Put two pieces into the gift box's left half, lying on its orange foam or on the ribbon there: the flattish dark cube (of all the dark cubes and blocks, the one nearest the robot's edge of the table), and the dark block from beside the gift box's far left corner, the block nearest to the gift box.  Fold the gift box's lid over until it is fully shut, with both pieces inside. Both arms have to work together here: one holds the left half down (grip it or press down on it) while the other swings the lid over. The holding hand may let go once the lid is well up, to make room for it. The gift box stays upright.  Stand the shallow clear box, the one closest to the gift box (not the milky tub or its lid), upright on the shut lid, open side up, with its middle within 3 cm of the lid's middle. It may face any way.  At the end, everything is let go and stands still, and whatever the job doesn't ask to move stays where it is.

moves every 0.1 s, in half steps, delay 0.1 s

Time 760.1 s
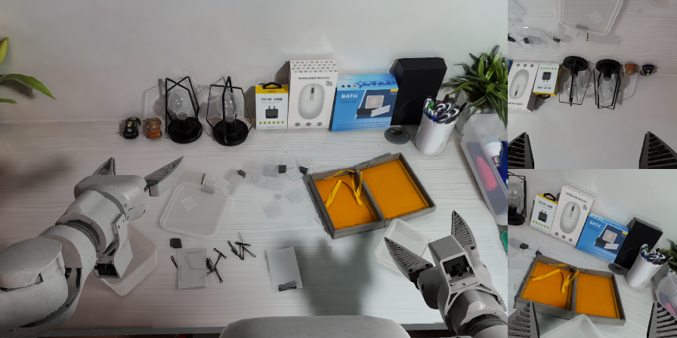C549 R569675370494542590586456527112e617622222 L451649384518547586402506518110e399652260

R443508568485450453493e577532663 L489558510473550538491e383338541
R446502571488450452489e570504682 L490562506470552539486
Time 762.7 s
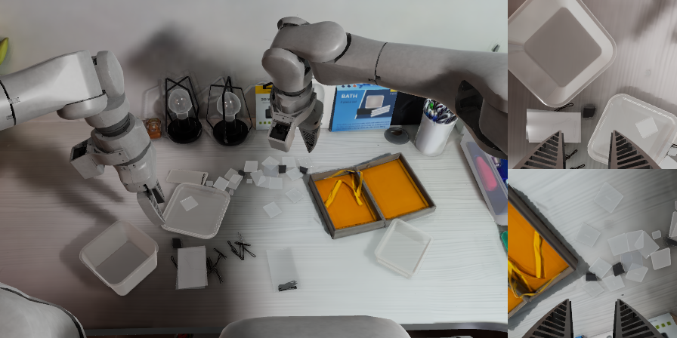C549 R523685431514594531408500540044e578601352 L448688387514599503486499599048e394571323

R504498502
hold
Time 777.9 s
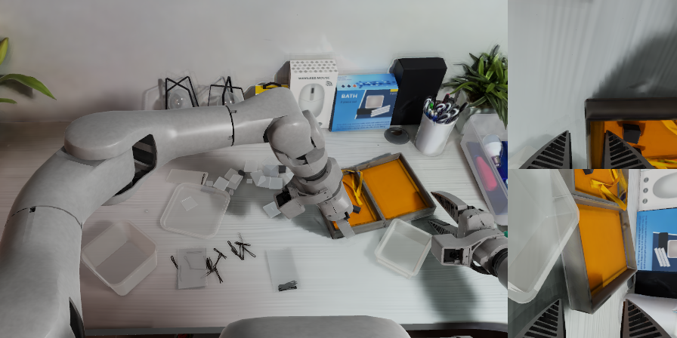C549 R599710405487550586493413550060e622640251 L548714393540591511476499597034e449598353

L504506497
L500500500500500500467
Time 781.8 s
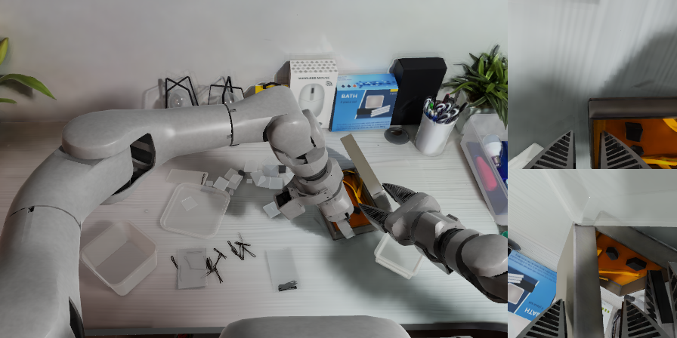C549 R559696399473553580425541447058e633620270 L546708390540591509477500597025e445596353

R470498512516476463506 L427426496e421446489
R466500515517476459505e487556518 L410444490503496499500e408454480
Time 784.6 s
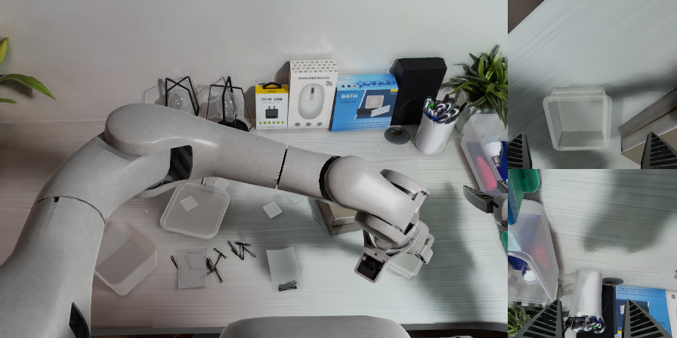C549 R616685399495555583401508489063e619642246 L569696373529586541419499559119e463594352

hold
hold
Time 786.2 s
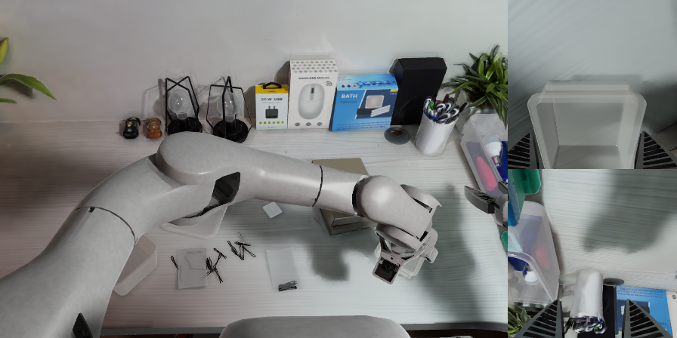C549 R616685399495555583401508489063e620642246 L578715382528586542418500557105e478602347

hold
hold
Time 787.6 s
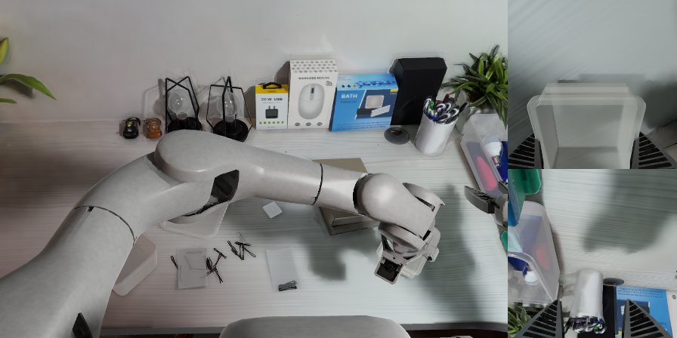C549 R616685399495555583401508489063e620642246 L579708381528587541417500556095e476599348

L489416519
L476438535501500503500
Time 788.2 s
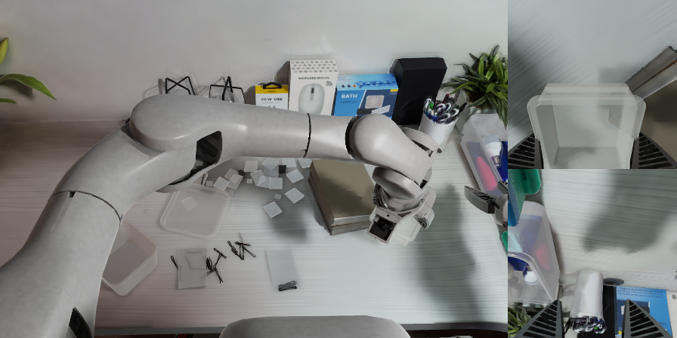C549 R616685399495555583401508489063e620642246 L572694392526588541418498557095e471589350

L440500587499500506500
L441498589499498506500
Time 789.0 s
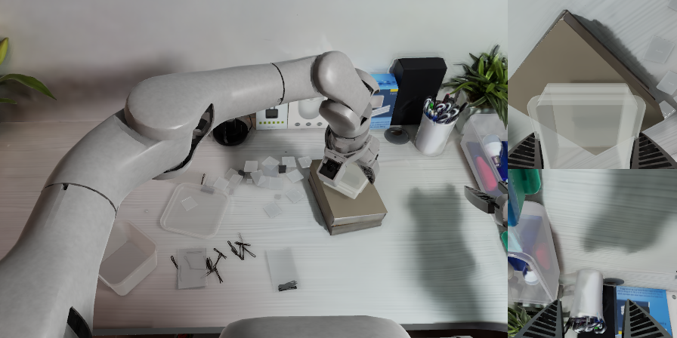C549 R616685399495555583401508489063e620642246 L552696420520590538418494556095e471584349

hold
hold
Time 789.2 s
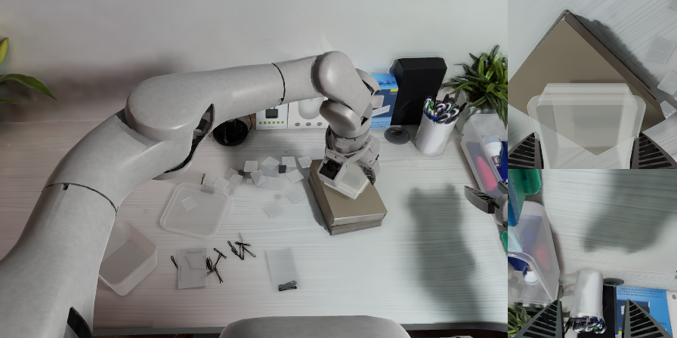C549 R616685399495555583401508489063e620642246 L552695420520590538418494556095e471584349

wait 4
L499512502
L499524502
L500526500
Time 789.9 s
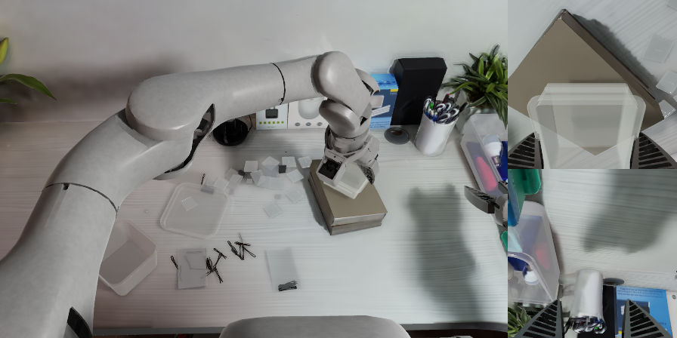C549 R616685399495555583401508489063e620642246 L552697421520590538418494557095e472585349

L503522499
L503512499500500500526
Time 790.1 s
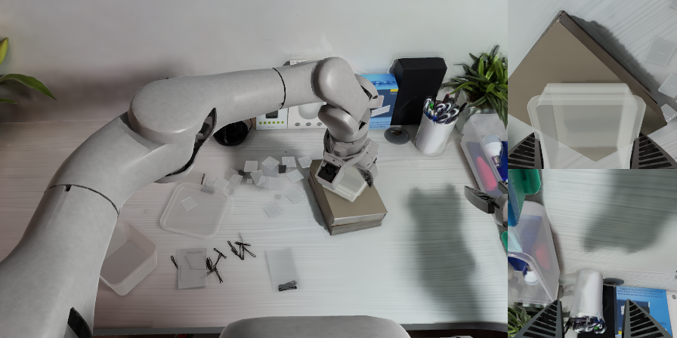C549 R616685399495555583401508489063e620642246 L552699421520590538418494557095e472586349

L503504499500500500526
L503502499500500500516
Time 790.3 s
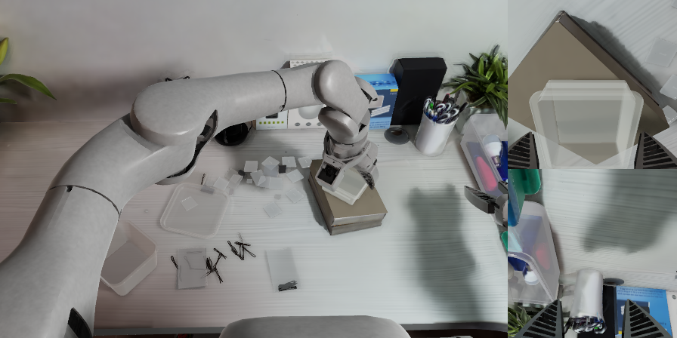C549 R616685399495555583401508489063e620642246 L552700421520590538418494557118e473586349

hold
hold
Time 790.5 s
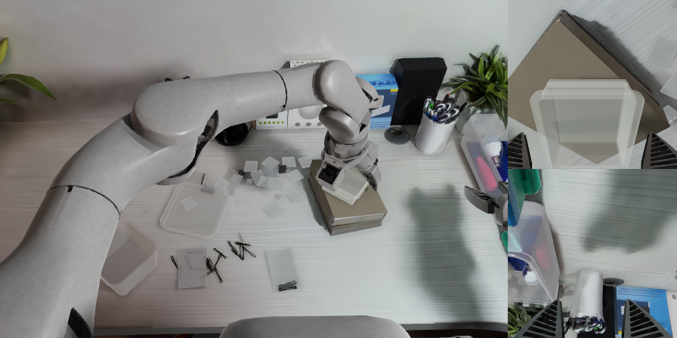C549 R616685399495555583401508489063e620642246 L552700421520590538418494557119e473586349

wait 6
L490460484
L482422469
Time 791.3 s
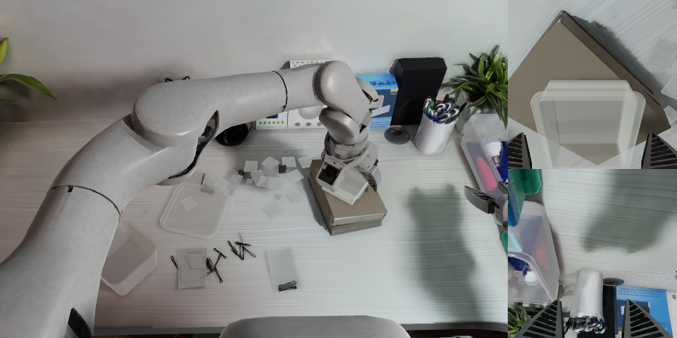C549 R616685399495555583401508489063e620642246 L552699420520590538418494557119e471585349

L475398470
L473398469
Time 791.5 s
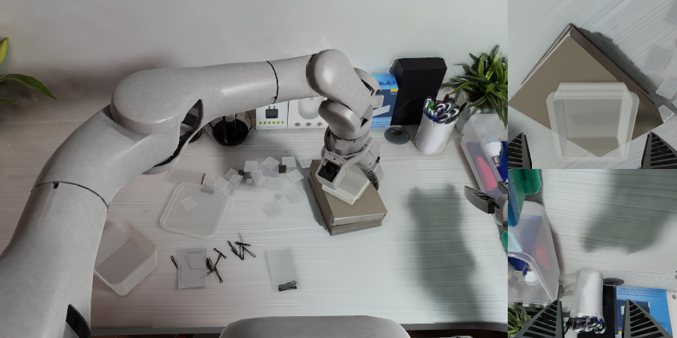C549 R616685399495555583401508489063e620642246 L550691415520591537418494557119e466581350

L475398470e437462501
L475398470e444460497
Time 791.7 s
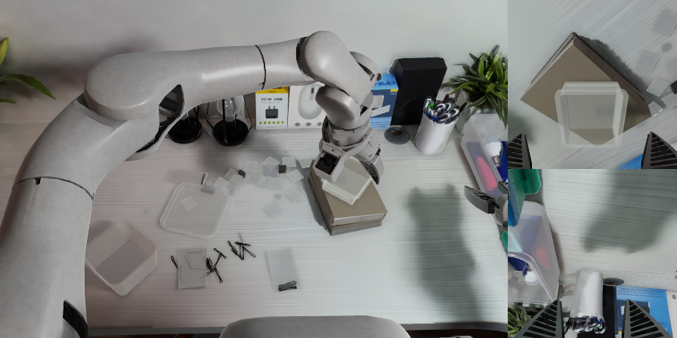C549 R616685399495555583401508489063e620642246 L548680412520590538418494557119e460577351

L478446481
L489478499
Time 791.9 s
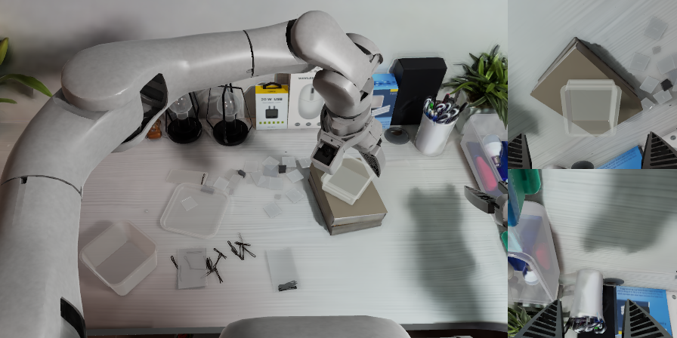C549 R616685399495555583401508489063e620642246 L546671409520590538418494557119e455573350

L497494501
L498496499
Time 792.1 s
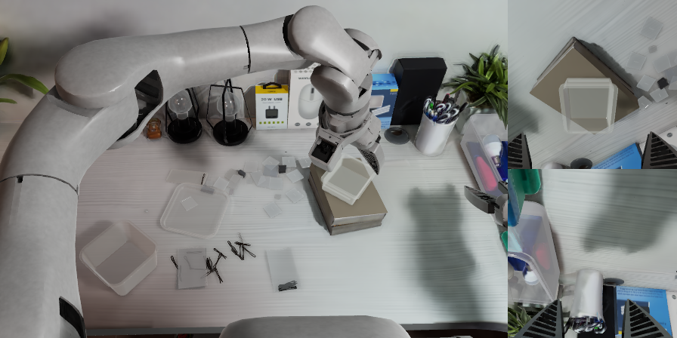C549 R616685399495555583401508489063e620642246 L545671409520590538418494557119e454573350

L498496499
hold
hold
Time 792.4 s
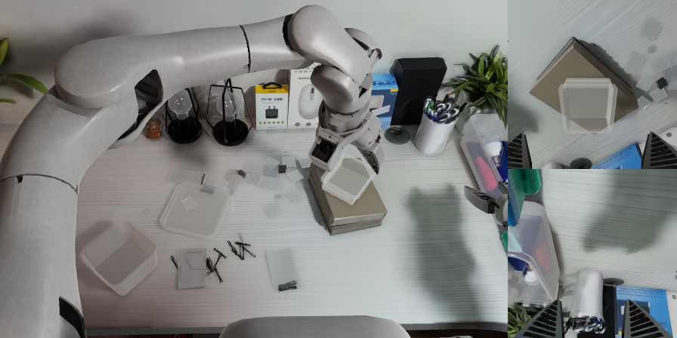C549 R616685399495555583401508489063e620642246 L545671409520590538418494557119e454573350

hold
hold
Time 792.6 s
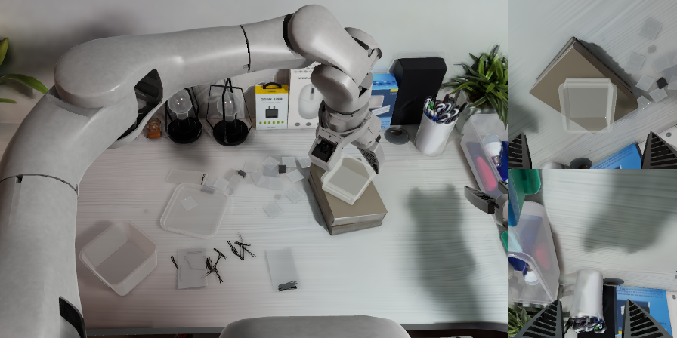C549 R616685399495555583401508489063e620642246 L545671409520590538418494557119e454573350

hold
hold
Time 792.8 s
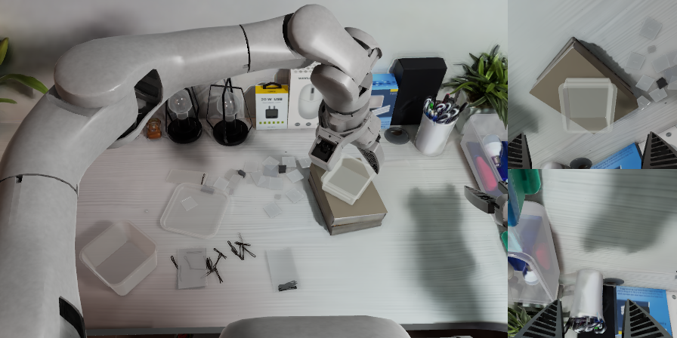C549 R616685399495555583401508489063e620642246 L545671409520590538418494557119e454572350

hold
hold
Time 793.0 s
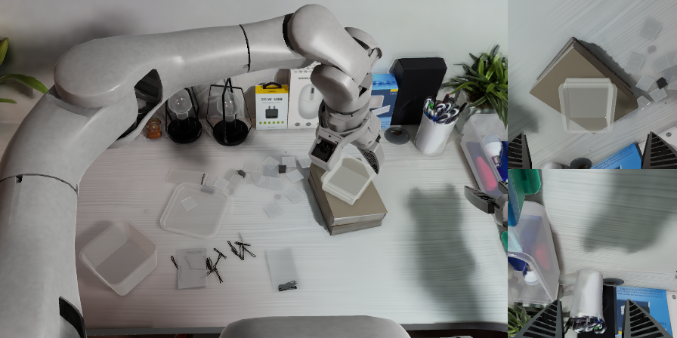C549 R616685399495555583401508489063e620642246 L545671409520590538418494557119e454572350

hold
hold
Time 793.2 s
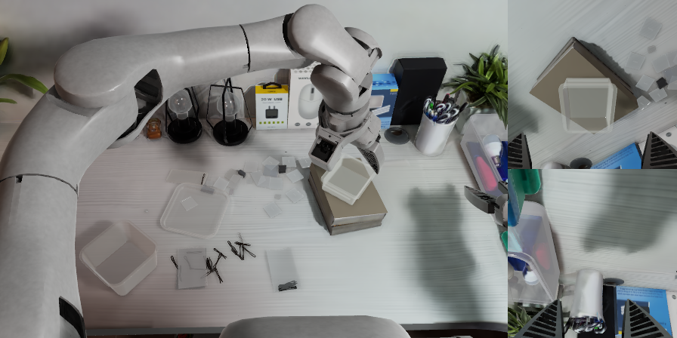C549 R616685399495555583401508489063e620642246 L545671409520590538418494557119e454572350

hold
hold
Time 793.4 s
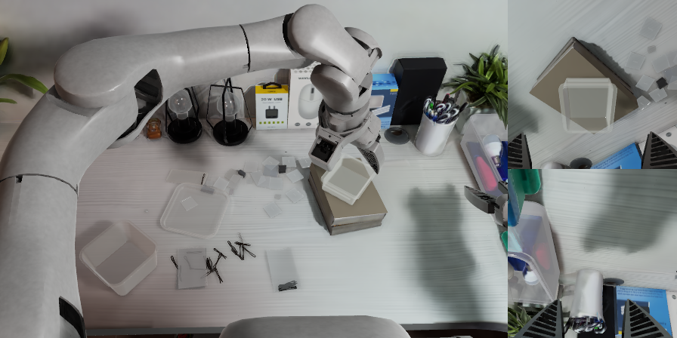C549 R616685399495555583401508489063e620642246 L545671409520590538418494557119e454572350

done
